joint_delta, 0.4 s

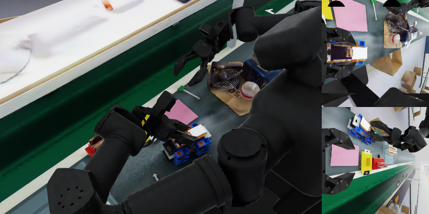R joints -56 -67 69 -111 -50 15 48, 422 -73 153, 1 83 -55, 100 -1 0, 75. L joints 101 107 80 -129 45 19 -51, 240 76 108, -29 -68 -67, -95 28 13, 52. Camera -56 497 862, 47 -44 -77, -69 -73 0

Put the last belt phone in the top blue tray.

R500500500500500500500499 L507504492512490486501487
